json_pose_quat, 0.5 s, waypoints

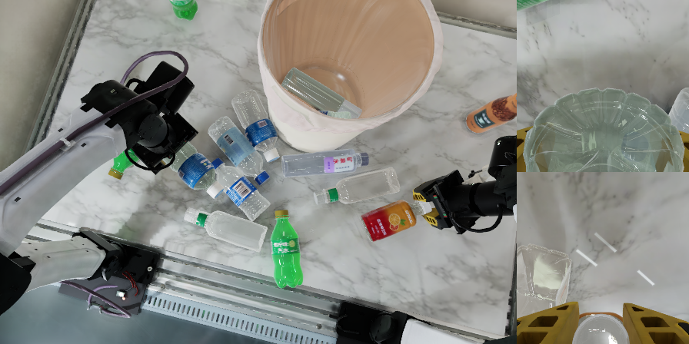R 268 -308 78, -7 27 -96, -73 -66 -14, 28. L 256 218 86, 2 -1 -100, 87 -50 2, 60. Camera 143 8 759, 16 4 -99, 24 -97 0
{"right": {"position": [0.268, -0.308, 0.078], "rotation": [0.112, -0.908, 0.394, 0.085], "gripper": 0.028}, "left": {"position": [0.256, 0.218, 0.086], "rotation": [0.009, 0.865, 0.501, 0.007], "gripper": 0.060}}

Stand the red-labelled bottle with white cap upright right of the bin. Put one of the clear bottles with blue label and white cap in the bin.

{"right": {"position": [0.277, -0.317, 0.090], "rotation": [0.101, -0.920, 0.377, 0.048], "gripper": 0.021}, "left": {"position": [0.254, 0.218, 0.103], "rotation": [0.016, 0.867, 0.498, 0.013], "gripper": 0.054}}
